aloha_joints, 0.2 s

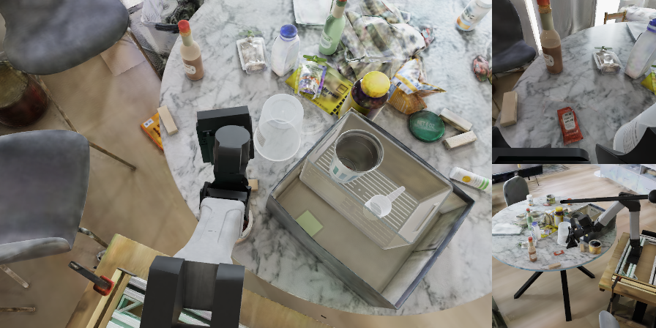R joints 17 100 45 26 -13 -7, 420 160 60, 76 46 -46, 52 -86 0, 58. Camera 143 -5 749, 32 14 -94, 39 -92 0
[0.288, 1.748, 0.794, 0.462, -0.229, -0.117, 0.78]

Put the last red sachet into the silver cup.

[0.290, 1.756, 0.796, 0.461, -0.230, -0.115, 0.78]
